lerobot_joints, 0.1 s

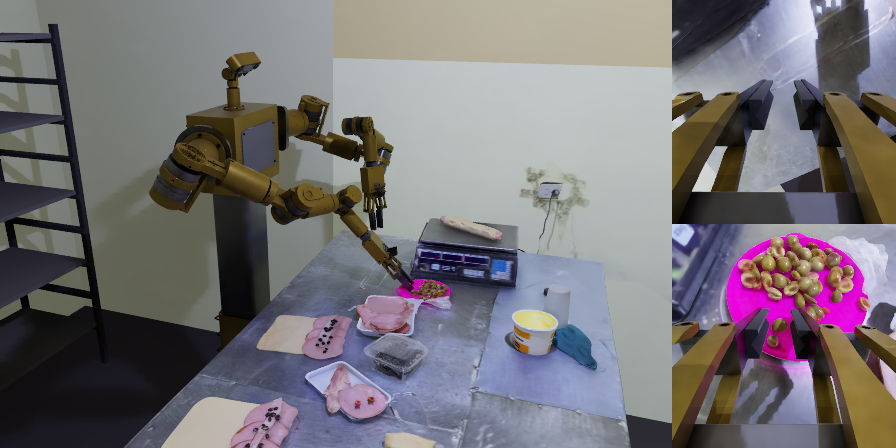R joints -34 112 32 -34 0 62 61, 546 75 21, 65 15 -75, 23 -97 0, 23. L joints 20 64 -30 -117 -74 115 -68, 369 275 147, 13 -7 -99, -47 -88 0, 22. Camera 932 -1743 914, -32 88 -34, 94 34 0
{"right_j1.pos": -34.5, "right_j2.pos": 112.3, "right_j3.pos": 31.9, "right_j4.pos": -33.7, "right_j5.pos": -0.4, "right_j6.pos": 62.0, "right_j7.pos": 61.4, "right_grip.pos": 26, "left_j1.pos": 19.9, "left_j2.pos": 64.2, "left_j3.pos": -30.0, "left_j4.pos": -117.1, "left_j5.pos": -74.0, "left_j6.pos": 114.6, "left_j7.pos": -68.4, "left_grip.pos": 25}

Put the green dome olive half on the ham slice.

{"right_j1.pos": -34.5, "right_j2.pos": 112.3, "right_j3.pos": 32.0, "right_j4.pos": -33.7, "right_j5.pos": -0.4, "right_j6.pos": 61.9, "right_j7.pos": 61.4, "right_grip.pos": 18, "left_j1.pos": 19.9, "left_j2.pos": 64.2, "left_j3.pos": -30.0, "left_j4.pos": -117.1, "left_j5.pos": -74.0, "left_j6.pos": 114.6, "left_j7.pos": -68.4, "left_grip.pos": 26}
